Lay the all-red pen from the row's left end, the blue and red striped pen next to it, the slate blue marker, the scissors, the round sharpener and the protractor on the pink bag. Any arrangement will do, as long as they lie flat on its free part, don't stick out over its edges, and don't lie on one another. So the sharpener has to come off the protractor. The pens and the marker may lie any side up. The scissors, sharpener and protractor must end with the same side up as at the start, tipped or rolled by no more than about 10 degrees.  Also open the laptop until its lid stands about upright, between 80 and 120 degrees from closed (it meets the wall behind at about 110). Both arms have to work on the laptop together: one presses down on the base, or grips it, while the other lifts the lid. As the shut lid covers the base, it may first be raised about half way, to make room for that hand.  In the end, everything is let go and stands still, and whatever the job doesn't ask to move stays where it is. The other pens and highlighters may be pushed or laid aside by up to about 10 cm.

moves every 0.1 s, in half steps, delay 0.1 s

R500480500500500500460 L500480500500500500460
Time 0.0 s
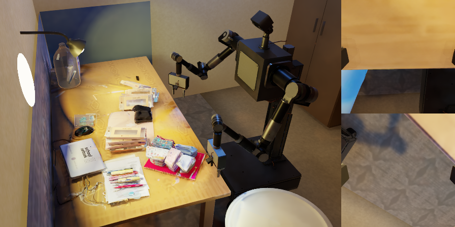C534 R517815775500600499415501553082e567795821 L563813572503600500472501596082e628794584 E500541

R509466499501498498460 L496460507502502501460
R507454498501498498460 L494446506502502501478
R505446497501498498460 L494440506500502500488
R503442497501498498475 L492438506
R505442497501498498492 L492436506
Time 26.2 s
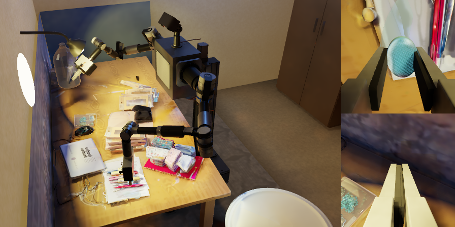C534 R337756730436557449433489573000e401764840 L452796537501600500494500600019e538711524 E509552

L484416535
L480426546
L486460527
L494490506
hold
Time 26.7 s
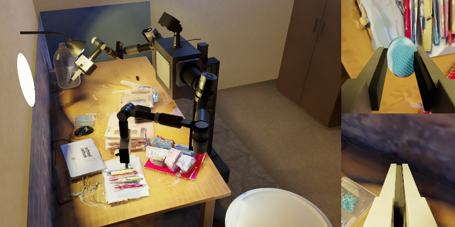C534 R337756730436557449433489573000e401764840 L448778545499600500495500600019e534705525 E509552

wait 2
L495498509500502500490e495498501
L480496534499512502490e474496505
L462494568497524501490e445492509
L447492604497534501490e419488519
L441492637497546501490e396486529
L445496665497554501490e382486541
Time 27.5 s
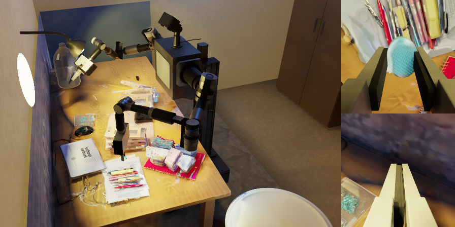C534 R337756729436557449432489573000e401764840 L439777566499600498519503598019e519703530 E509552

L455498690497558501490e370486557
L474500706496564500490e365488573
L494504716498568499490e366490587
L517508720498568499490e372494600
L542508710498566499490e383498609
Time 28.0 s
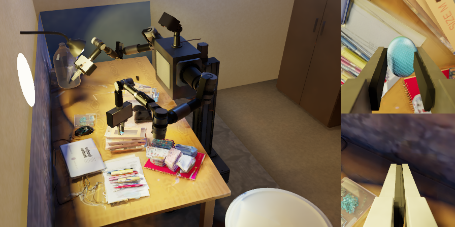C534 R337756729436557449432489573000e401764840 L434777621497600497571504571019e486700549 E509552

L561510700501566498490e396500615
L575512681502562497490e411502617
L585510654500556496490e426504612
L583508625502548497490e444506601
L576508599501540498490e458506585
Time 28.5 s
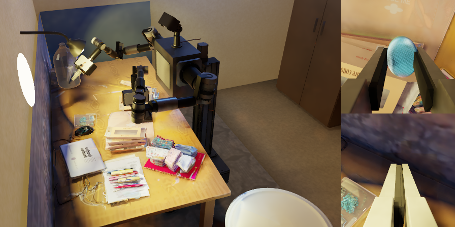C534 R337756730436557449432489573000e401764840 L454780666499600500597501523019e464701576 E509552

L558506570501528498490e471504567
L536502541501516498490e483502539
L513500513500506500490e493502515
hold
hold
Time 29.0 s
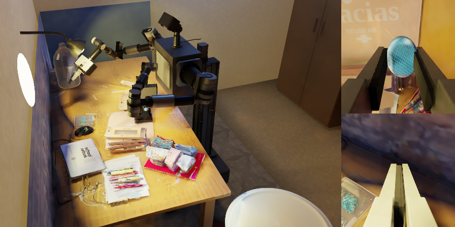C534 R337756730436557449432489573000e401764840 L463781676500600501600500509019e458703587 E509552

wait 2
L495524501e499514502
L485582502500498500490e495550504
L486644501e494588506
L502676497e498608508
L522664495e504602509
L526610495498502496490e505568508
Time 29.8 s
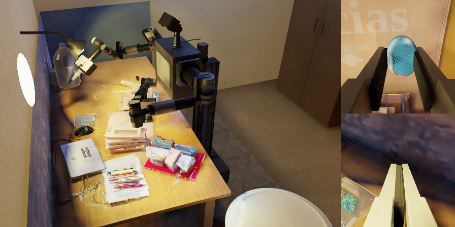C534 R337756730436557449432489573000e401764840 L461811677499600501600501509019e458718589 E509552

L516546496e502528504
L503508499
hold
hold
hold
L500500500502502501514
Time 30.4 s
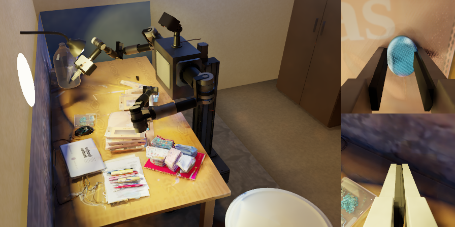C534 R337756730436557449432489573000e401764840 L463821676501600500600499509019e458726589 E509552

L500500500502502501512
L500484500
L500470500
L497446501e501486491
L497426501e501478491
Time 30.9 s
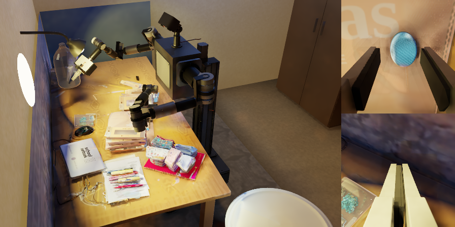C534 R337756730436557449432489573000e401764840 L463816677500600501600500509031e458723589 E509552

L500408504502500501527
L499398502502500501527
L496394502502500501506
L495396501
L499396490e506456487
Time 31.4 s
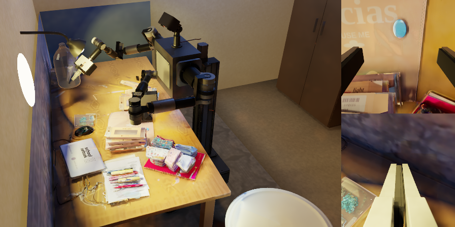C534 R337756730436557449432489573000e401764840 L463791676501600501600499510058e458712586 E509552

L503396479e512460477
L511402467
L512406453
L505448473
L498488496
